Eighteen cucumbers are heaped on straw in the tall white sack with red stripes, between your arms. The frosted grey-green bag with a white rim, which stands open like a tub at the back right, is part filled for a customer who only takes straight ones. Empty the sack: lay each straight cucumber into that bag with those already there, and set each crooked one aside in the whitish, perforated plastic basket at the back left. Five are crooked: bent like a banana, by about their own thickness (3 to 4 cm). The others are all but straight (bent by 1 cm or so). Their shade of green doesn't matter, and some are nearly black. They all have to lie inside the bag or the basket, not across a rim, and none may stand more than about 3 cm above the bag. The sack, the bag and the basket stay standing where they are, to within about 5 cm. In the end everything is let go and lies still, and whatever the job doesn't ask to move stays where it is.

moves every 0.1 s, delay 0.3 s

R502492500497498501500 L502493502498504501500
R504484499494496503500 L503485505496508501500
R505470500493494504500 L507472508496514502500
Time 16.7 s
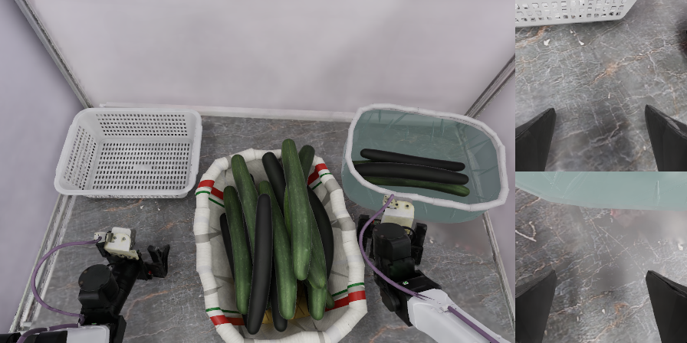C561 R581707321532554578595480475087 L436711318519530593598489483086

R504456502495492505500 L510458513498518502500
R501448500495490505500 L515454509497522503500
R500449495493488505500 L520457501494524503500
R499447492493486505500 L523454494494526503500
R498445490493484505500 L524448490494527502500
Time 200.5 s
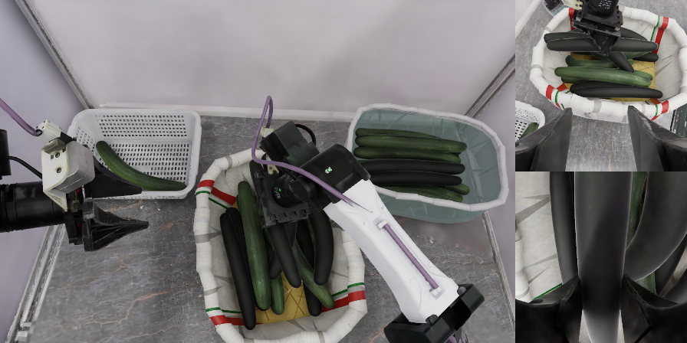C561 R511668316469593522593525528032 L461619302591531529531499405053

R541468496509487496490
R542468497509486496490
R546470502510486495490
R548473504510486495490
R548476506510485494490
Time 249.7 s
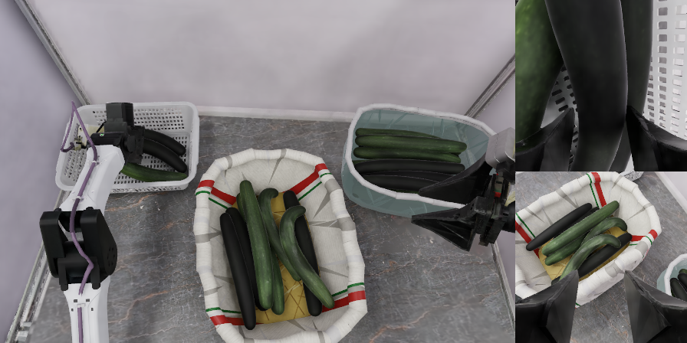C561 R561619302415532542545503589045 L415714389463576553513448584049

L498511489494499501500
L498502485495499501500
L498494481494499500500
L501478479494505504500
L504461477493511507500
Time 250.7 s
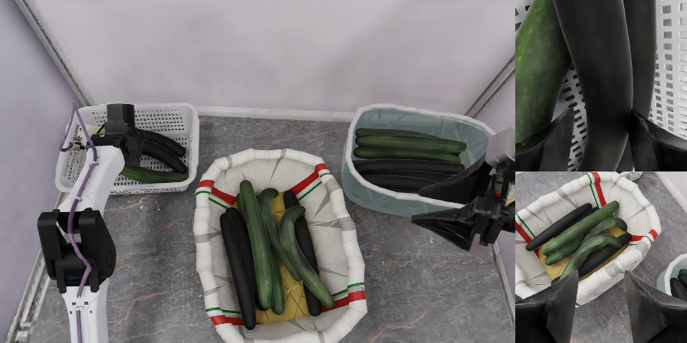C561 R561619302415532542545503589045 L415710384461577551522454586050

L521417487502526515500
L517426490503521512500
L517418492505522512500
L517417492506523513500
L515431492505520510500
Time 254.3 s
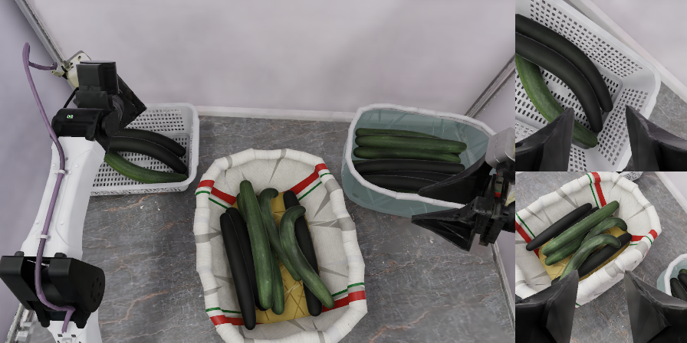C561 R561619302415532542545503589045 L429663378475562574579469553050

L528478469498500498500
L526472467500499497500
L528472465500499497500
L528474464499499497500
L531478464498500498500
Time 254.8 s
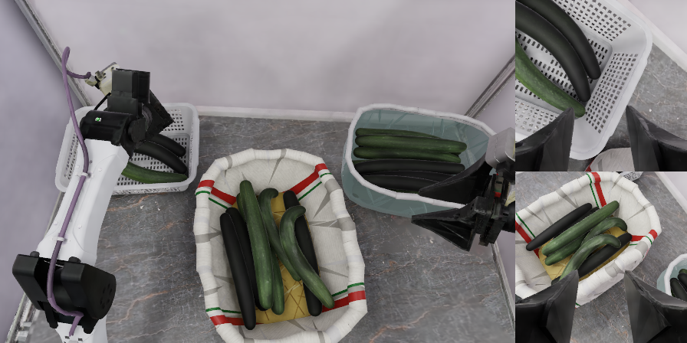C561 R561619302415532542545503589045 L445666369482569570581470551050

L532482463497501498500
L520485469
L518485469498499498500
L519484468498499498500
L524484465498500498500
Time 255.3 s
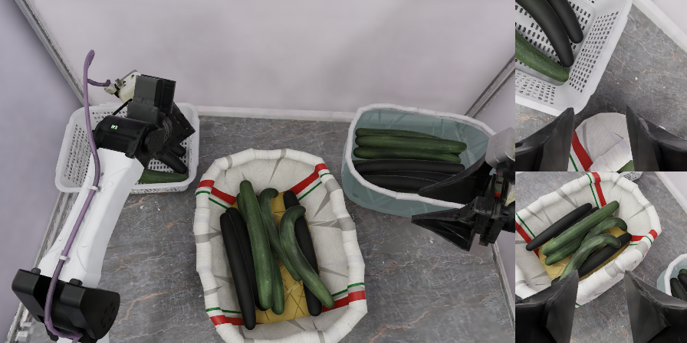C561 R561619302415532542545503589045 L459663360488573568582469548050

L517484471
L521485469499500498500
L520487468499500498500
L523488465498500498500
L515487471
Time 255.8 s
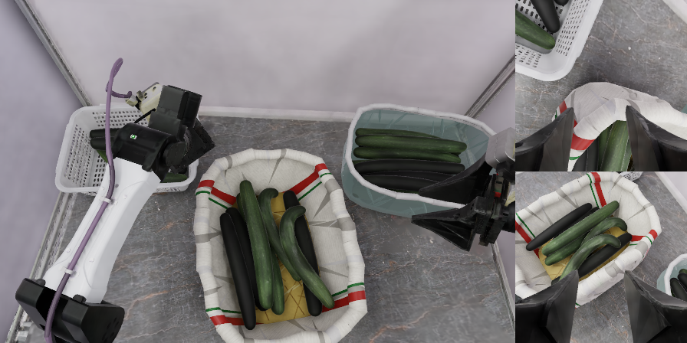C561 R561619302415532542545503589045 L470663351493576565583468546050

L518487471499500498500
L519490469498500498500
L523492465497501498500
L515491471
L518491470498500498500
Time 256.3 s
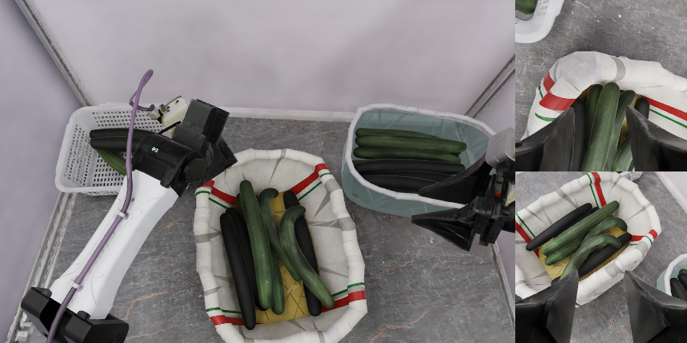C561 R561619302415532542545503589045 L481663342498579561583468545050

L518493469497500498500
L522494466497500497500
L514493471497500498500
L517495469497501498500
L518495469497501498500
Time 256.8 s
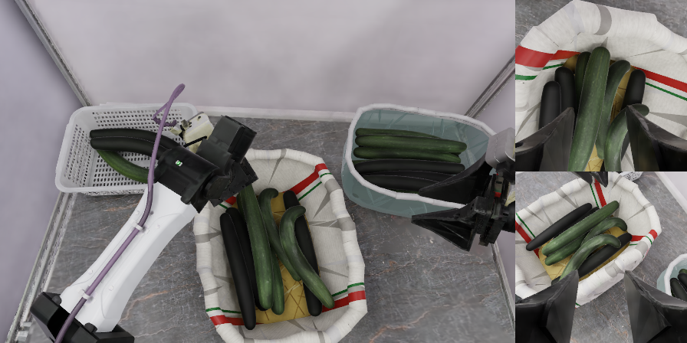C561 R561619302415532542545503589045 L492665332502582557584468543050

L523498466496501497500
L515496472497500498500
L518498470497501497500
L519501470496501498500
L523505467495501498500
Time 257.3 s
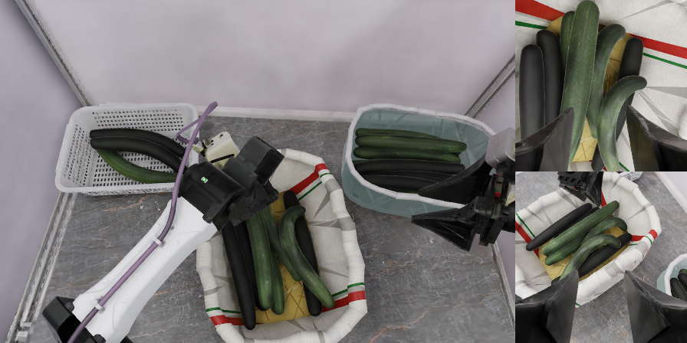C561 R561619302415532542545503589045 L503667322506585553585468541050

L515499475497500498500
L516503475497500498500
L513507477496499499500
L512509478496499500500
L512507481497499499500
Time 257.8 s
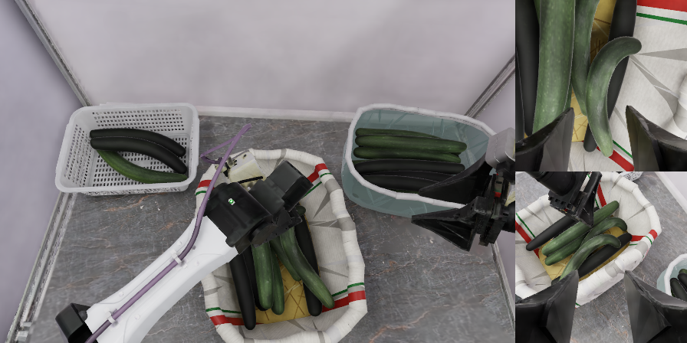C561 R561619302415532542545503589045 L513669311511586549586467539050

L511509483497499500500
L508510486497499501500
L506509491498498501500
L504509493498498501500
L503510494
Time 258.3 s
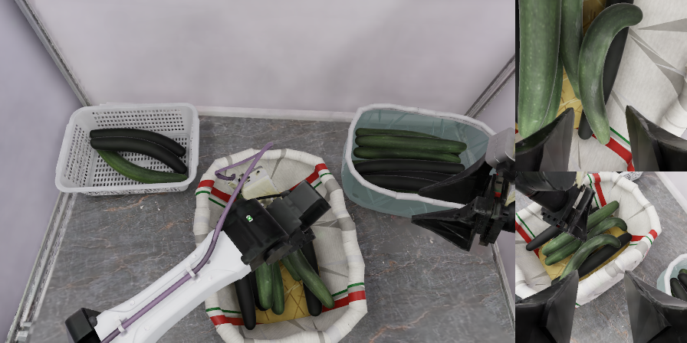C561 R561619302415532542545503589045 L518672305512588546586467540050

L503509494
L503509494498499502500
L503508495
L501506498
L499504499
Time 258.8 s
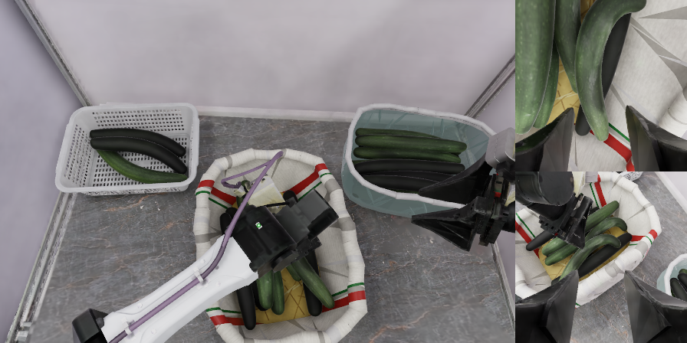C561 R561619302415532542545503589045 L520674302512589545585468541050

L498501500
L498500500
L498500500
L498500500
L498500500
L498500500
L498499499
L498499499
L498499500
L498499500
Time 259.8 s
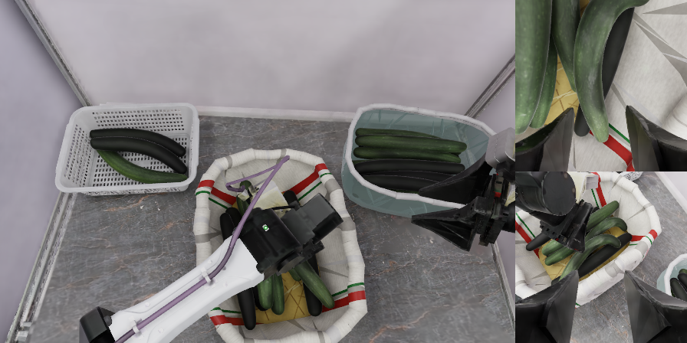C561 R561619302415532542545503589045 L521676302511589544585469542050

L499499501
L499498501
L499498501
L500508499499499501500
L501517497497498502500
L502527498496498504500
L503536499495498506500
L503541500494499508500
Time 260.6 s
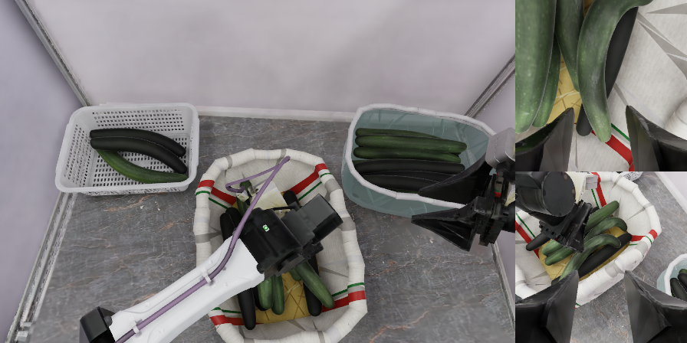C561 R561619302415532542545503589045 L521676301510590543585470543050

L503542501494500508500
L502535501495500507500
L502527501496500505500
L502517501498500503500
L502510501
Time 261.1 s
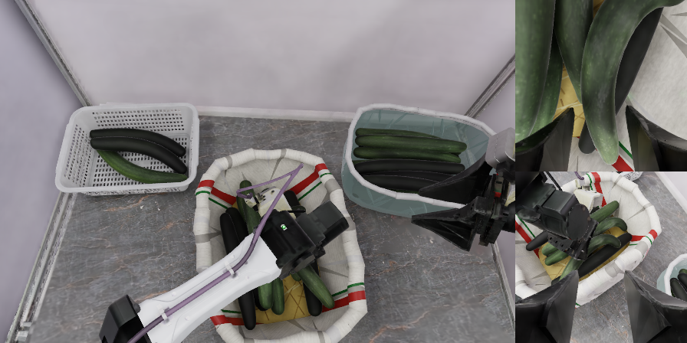C561 R561619302415532542545503589045 L522690301501593537587481545050

L503504501
L502503501
L502503501500500500466
L502503501500500500466
L502503501500500500475
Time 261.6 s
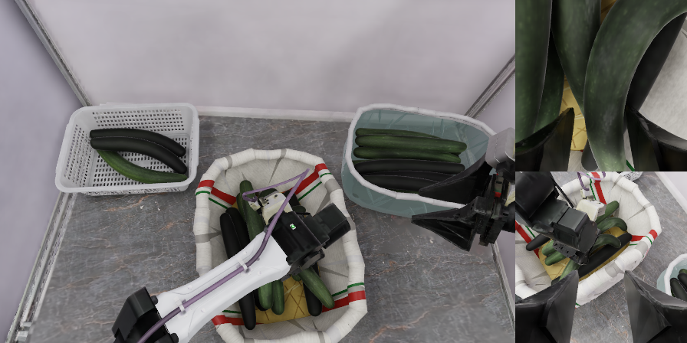C561 R561619302415532542545503589045 L522694301498594535588485546050

L498504499499500501486
L498504499499500501486
L498504499499500502486
L497499498499500501490
L497494498500500500490
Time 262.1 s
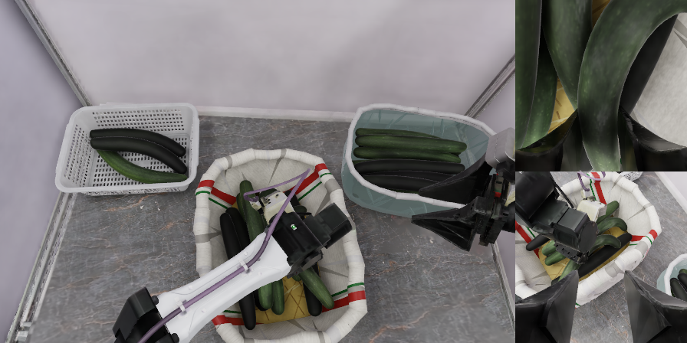C561 R561619302415532542545503589045 L523693302499593536587483546031

L497485499502500497490
L496477498503500496490
L495463500504500495490
L494449500505500494490
L493435502506500492490
L495424504508501489490
L496424506510501488490
L494429506509501489490
L492442505508500490490
L493453504507500491490
L494465503505500493490
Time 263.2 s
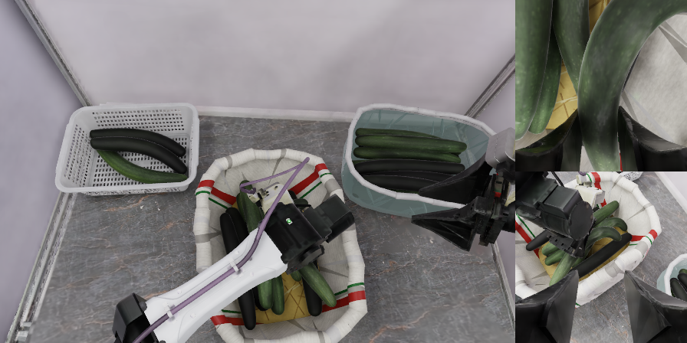C561 R561619302415532542545503589045 L522680301502593538587480545031

L496469503505500493490
L498468504506500492490
L500469505506500492490
L501470505506500492490
L502473504506500492490
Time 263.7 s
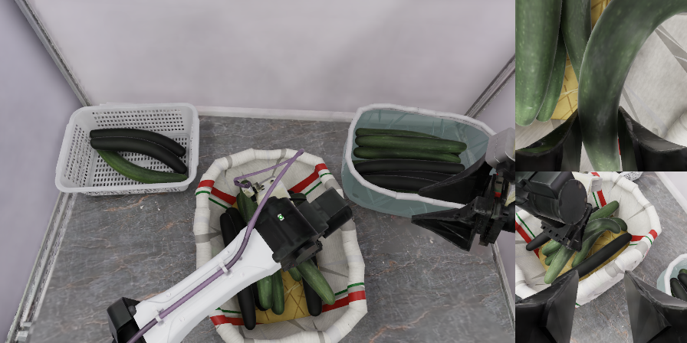C561 R561619302415532542545503589045 L520676301502592538587480545031

L502481503504501494490
L503492502502501497490
L504503502
L505509502
L505510502
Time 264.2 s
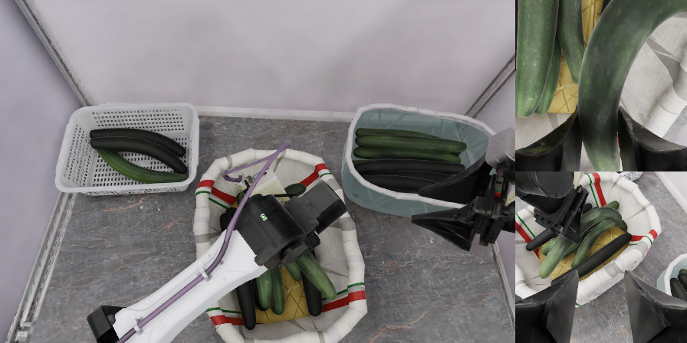C561 R561619302415532542545503589045 L519666302509589544585470543031

L504510502
L504510501
L503509501
L502508500
L501504499
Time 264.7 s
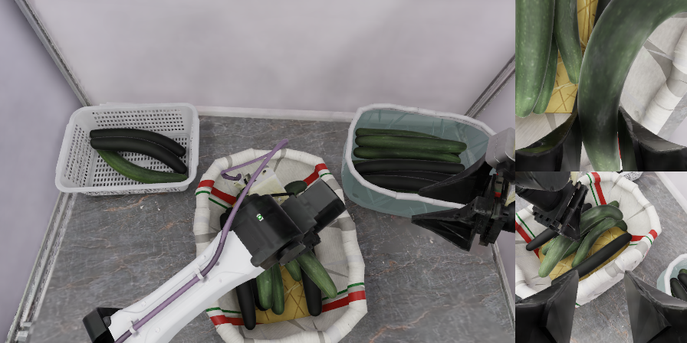C561 R561619302415532542545503589045 L520666303510589544585470543031

hold
L500497499
L500498499
L500498499
L499498499
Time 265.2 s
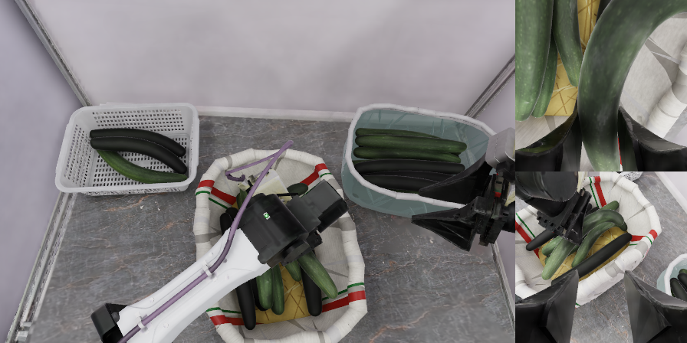C561 R561619302415532542545503589045 L521669303508590543585471543031

L499498499
L499498499
L499498499
L499498499
L499498499
L490495507500496498490
L481492514500493497490
L470489523500489496490
L461486528500486496490
L463484525501486495490
L464484522501486495490
L465485519501486495490
L463486520500485495490
L471490514500488496490
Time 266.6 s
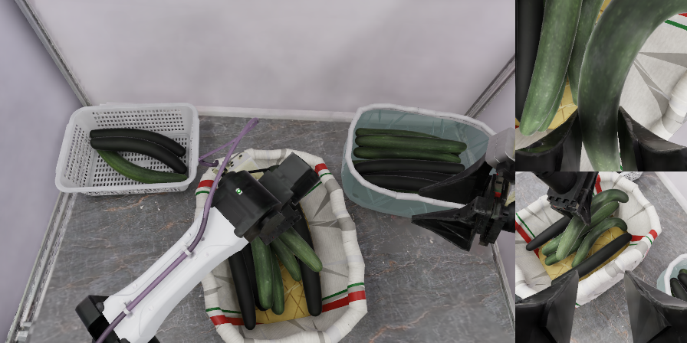C561 R561619302415532542545503589045 L510666314505590544577469555031

L469490515500487495490
L468488515501486495490
L464486518502484494490
L468488515502486495490
L467489516502485495490
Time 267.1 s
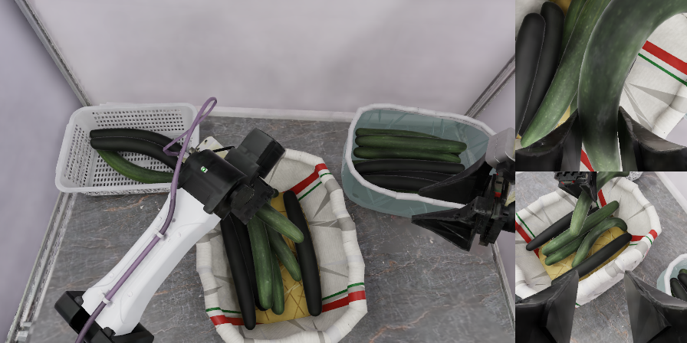C561 R561619302415532542545503589045 L499664323502589545567465566031

L468490517502485495490
L464491520503484494490
L470491517503486495490
L469491518504485495490
L469492519504485495490
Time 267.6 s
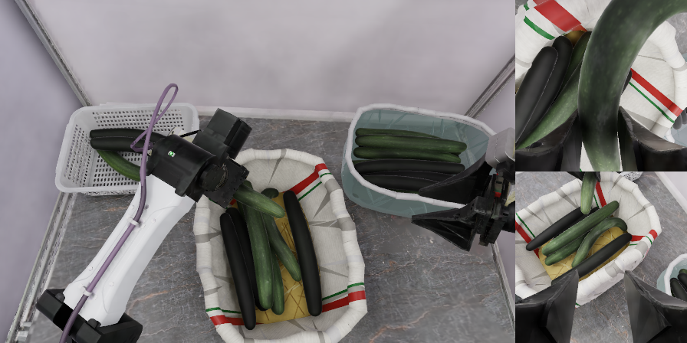C561 R561619302415532542545503589045 L487662331498589545553463576031

L465492523505483494490
L470493520505486495490
L468496521505485495490
L470499522504485496490
L466502524504483496490
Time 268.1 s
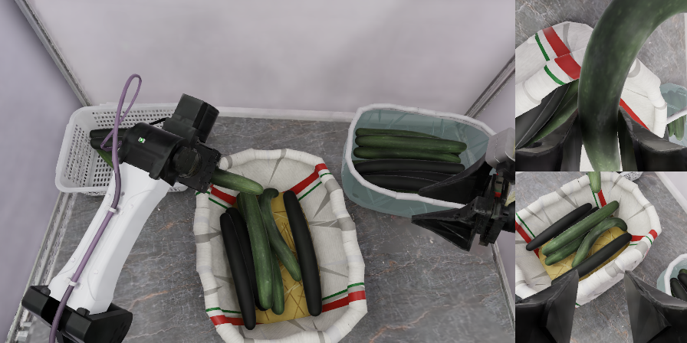C561 R561619302415532542545503589045 L473661339492588546537460584031

L471503520503486497490
L470509523503485497490
L470514525502485498490
L466520528501484499490
L471522524500486500490
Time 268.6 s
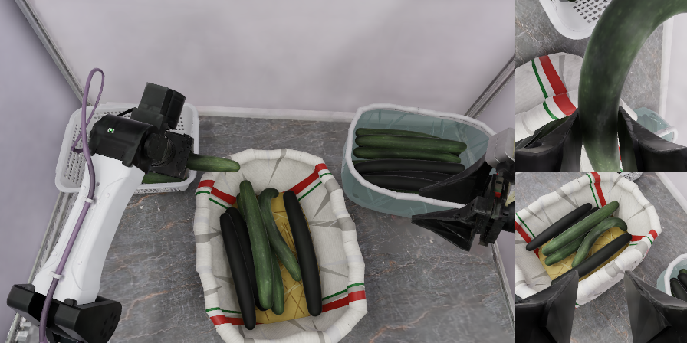C561 R561619302415532542545503589045 L462660345488587547522456587031

L470526524500486501490
L470525524501486502490
L466528526501485502490
L469528522499487503490
L467536520497487504490
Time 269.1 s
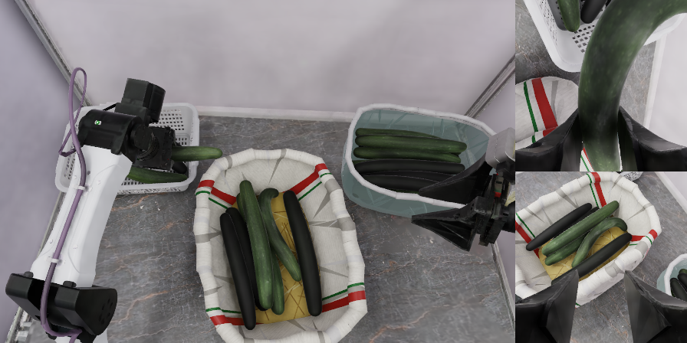C561 R561619302415532542545503589045 L453665352483588545509456589031

L468539519497487505490
L467539520498487505490
L472532517499488505490
L470539515497488506490
L470544513496489506490
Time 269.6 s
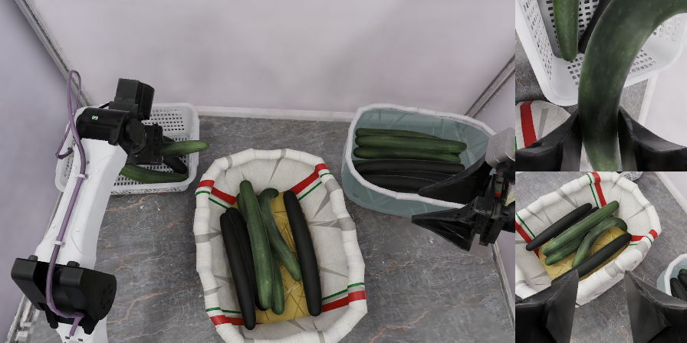C561 R561619302415532542545503589045 L443674359476588541498458591031

L468549514495488507490
L472543511496490506490
L472545510495490507490
L473544509496490508490
L472546510496490508490
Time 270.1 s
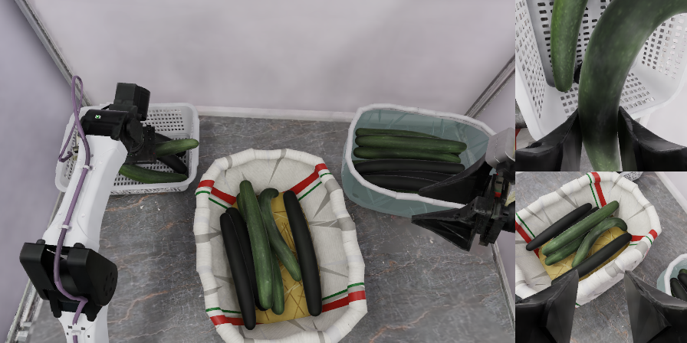C561 R561619302415532542545503589045 L434687364469589534491461592031

L471552510496490509490
L471556508495491510490
L475545505496492509490
L481539501497493508490
L486533498498495506490
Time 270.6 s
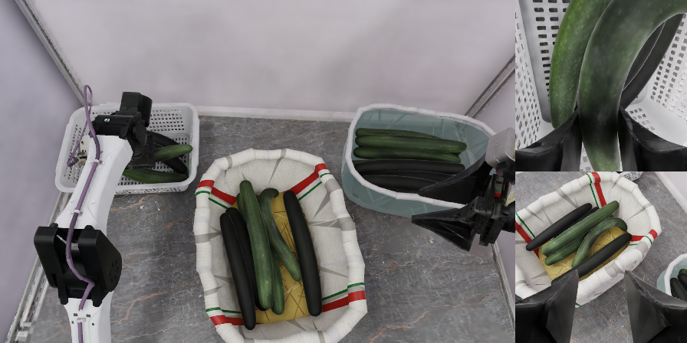C561 R561619302415532542545503589045 L429699368463588530487463592030

L488526497498495505490
L489522497499496505490
L489516498499496505514
L489516496498496505514
L490513495498496504513
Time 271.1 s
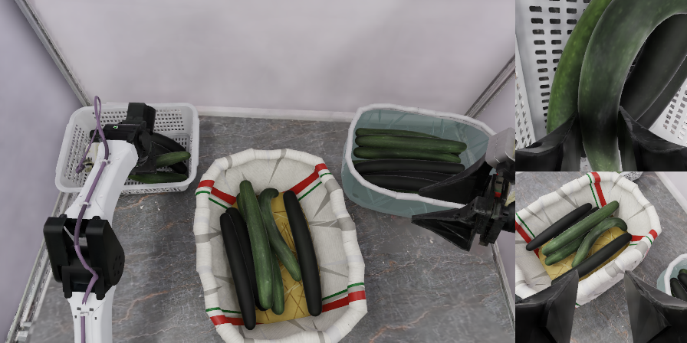C561 R561619302415532542545503589045 L427709370460587528486464592030

L491514491496497504500
L491515490495497504500
L491515490495497504500
L492515490495497503500
L492512490495497503500
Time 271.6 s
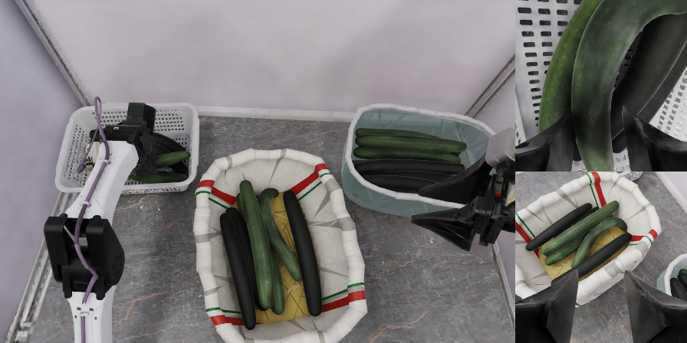C561 R561619302415532542545503589045 L426708371459586530485461591043

L493509489495498503500
L494500486495499503500
L495491484495499503500
L495479485495505505500
L495466487496512507500
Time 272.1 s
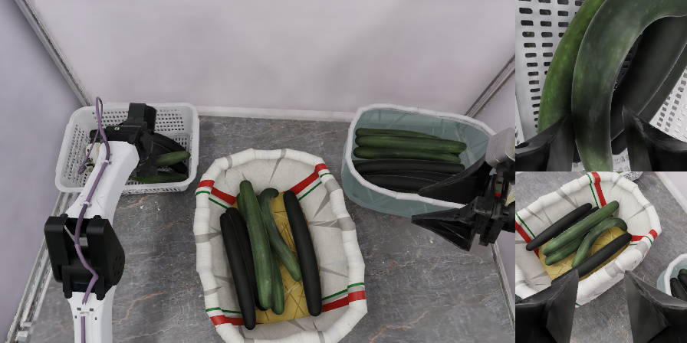C561 R561619302415532542545503589045 L426708371458586530484460590043

L496453491497519510500
L499442496499525512500
L502435503502528512500
L503434508504530512500
L505435513506530512500
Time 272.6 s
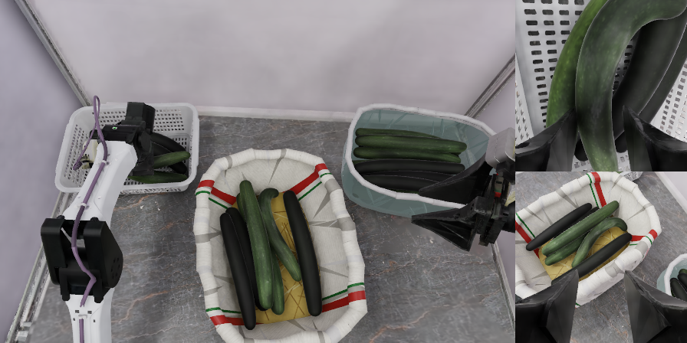C561 R561619302415532542545503589045 L424701369454583533499462593043

L506435517508531513500
L507433520509531513500
L508431522511531513500
L509430523512531513500
L511431523512532512500
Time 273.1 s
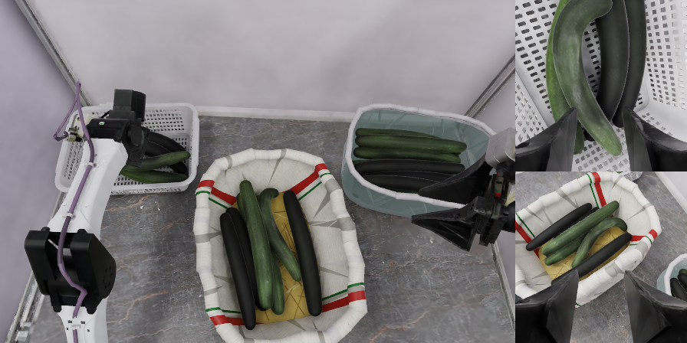C561 R561619302415532542545503589045 L424689371455576546529463588043

L512433523512532512500
L512435523512533512500
L511441520511531512500
L511443518511530512500
L511449514511524508500
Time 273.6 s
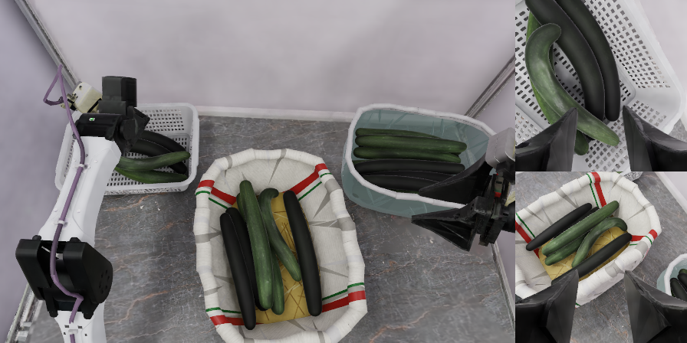C561 R561619302415532542545503589045 L424676378461566564562467571043

L512453511511518505500
L511456508511513502500
L511460507510510500500
L511464506509509499500
L511466505508508498500
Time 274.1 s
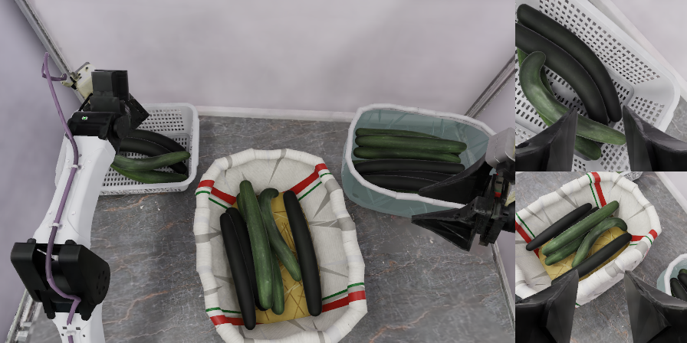C561 R561619302415532542545503589045 L424671381467562571575472560043

L510467505508507498500
L507471504508505498500
L504482502505503499500
L502496501
L500508501
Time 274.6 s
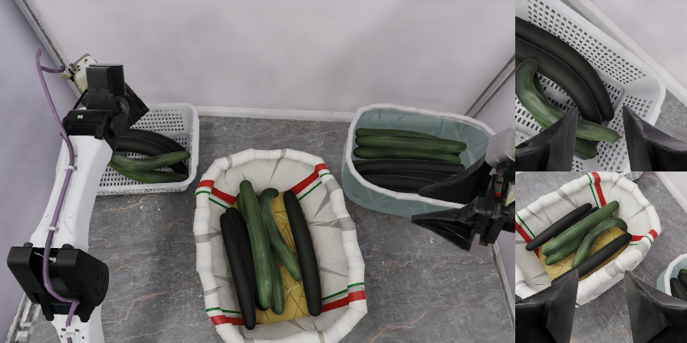C561 R561619302415532542545503589045 L426664382472557577579467552043

L499514501497499500500
L499514501497499500500
L499514501497499500500
L499513501497499500500
L500513501497500500500
L500513501497500500500
L500513501497500500500
L500511501
L500509500
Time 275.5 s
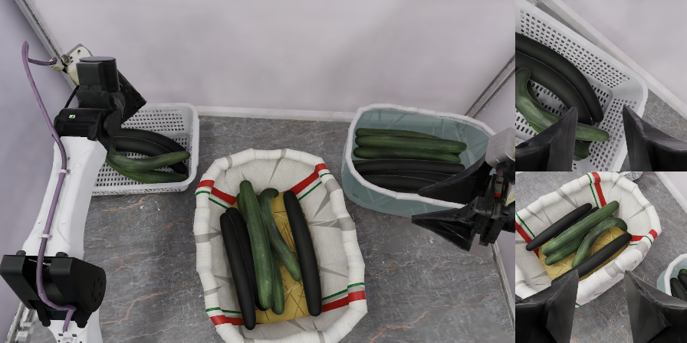C561 R561619302415532542545503589045 L427659382473554580579465550043

L500504499
hold
hold
hold
hold
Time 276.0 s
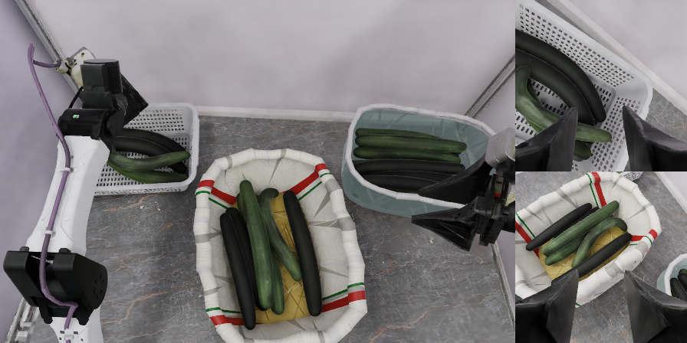C561 R561619302415532542545503589045 L427662383473556579579466551043

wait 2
L500498499
L500498499
L500498499
L500498499
L502493495500508500500
L505488492500516501500
L507479485501523502500
L510464481504527503500
L515449475507530503500
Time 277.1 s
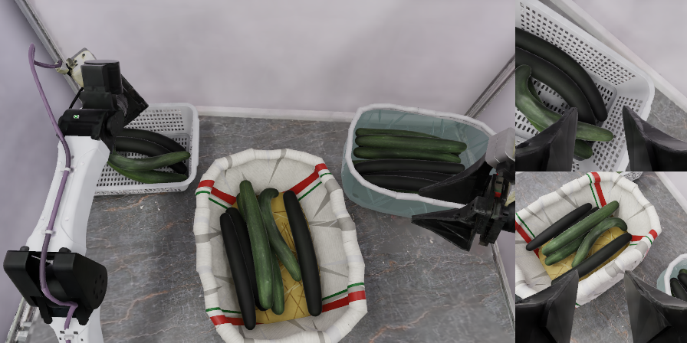C561 R561619302415532542545503589045 L427665382476558578581468549043

L520441472510531503500
L523445467509531503500
L523453464507531503500
L519466472505525503500
R494504502495503496500 L519471470505524503500
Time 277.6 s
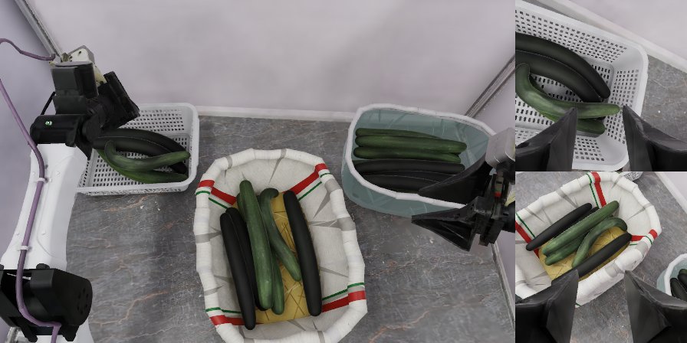C561 R561619302415532542545503589045 L429654374500556583592468522043

R487508504491505492500 L521474466504524503500
R486509505490507490500 L520476467504522502500
R482511507489509488500 L520468463506522502500
R483513511489512487500 L521466461507523502500
R483513513490513488500 L520470462506522502500
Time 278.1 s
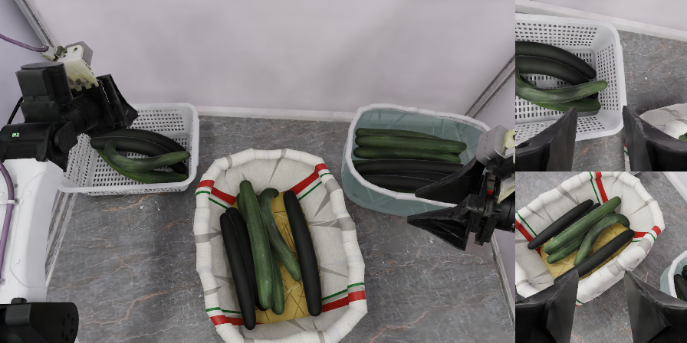C561 R557621302416538540545507589045 L434645363521554582595470495043

R480516516489515488500 L521472460506522502500
R478519519489517488500 L522474458506523502500
R477520520489516488500 L522478459505522502500
R474522521490517489505 L522478457506523502500
R473523521491519489505 L523479456506523501500
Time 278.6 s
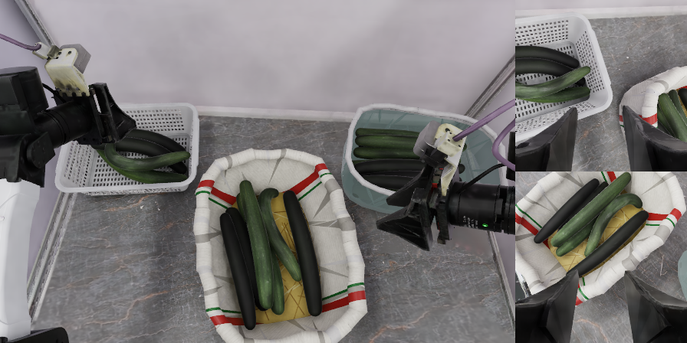C561 R548626302426555538553514584045 L439636351538549579592473473043

R472522520492519489500 L522481456505522501500
R470524518493519489500 L523482457506522501500
R470527518494520489500 L523483457506522501500
R468526518495521490500 L523484457506522501500
R478517516499517493500 L518488467504518500500
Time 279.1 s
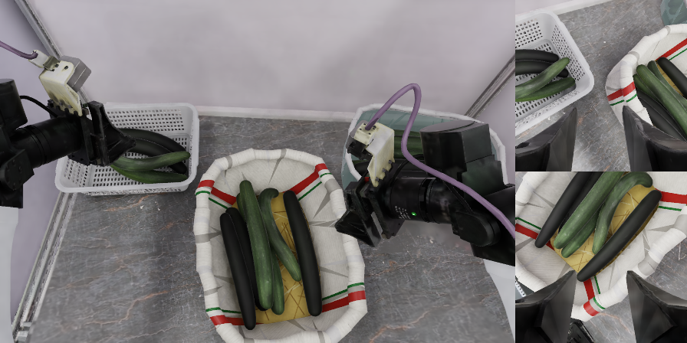C561 R535636305439571535565519574049 L444628337553546571584478451043

R478519515499518493500 L518490467504518500500
R476521514500518492500 L518490467505518499500
R469526511499519491500 L519487463506520499500
R473523511499515493500 L517486468506517499500
R476524512500517493500 L518487467507518499500
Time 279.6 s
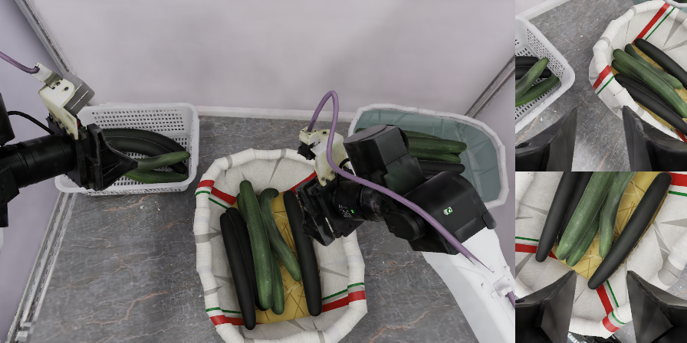C561 R525645307454580537577516561049 L449626326565544562574481435043

R477522512502519493500 L519489468507518499500
R472524510503520492500 L520488465508520498500
R475518508503515495500 L517489470506517498500
R477520509504517494500 L518490470507518497500
R482519510505518494500 L518491473507518497500
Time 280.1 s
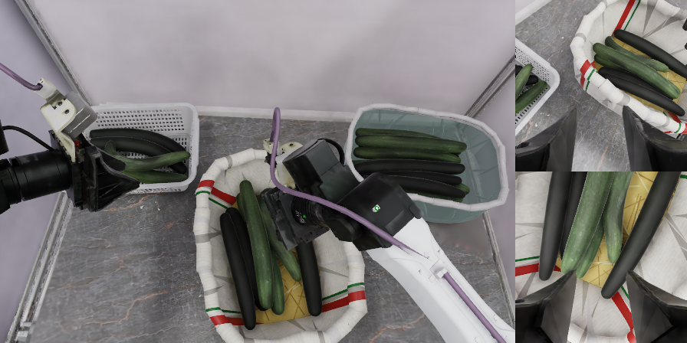C561 R514657306469588536586511549049 L453623316574541553562487423043

R481518509506519494500 L518490474507518497500
R481518507505516495500 L517490475507516497500
R486515507506515495500 L515489477507515496500
R491510508506514496500 L514489480507513496500
R493506508507513496500 L514489481506512495500
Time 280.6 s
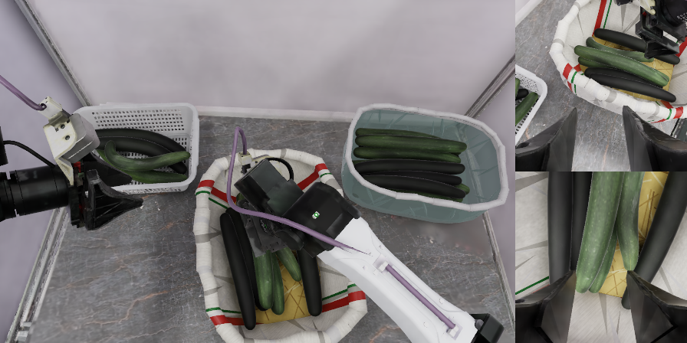C561 R506668305482591537593504536049 L456623309582539542549492413043

R493505507507511496500 L513489483506511495500
R495506506506509496500 L512489484505510495500
R497506505506508495500 L511491485504510495500
R498506505505508495500 L511492486503509495500
R497506505505508495500 L511492487503509495500
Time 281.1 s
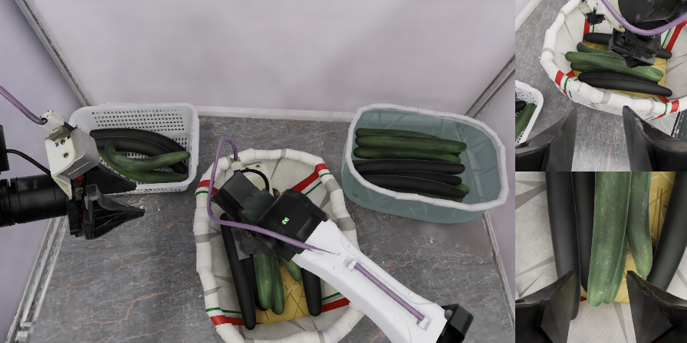C561 R502672305489591540597500526049 L458622306586535536540497408043

R498504505505507496500 L510492489502508496500
R500502505505505496500 L509492490502506496500
R502499504505504497500 L508492492501505496500
R502498505505503497500 L508492493501505495500
R502498504505503497500 L508492493500505495500
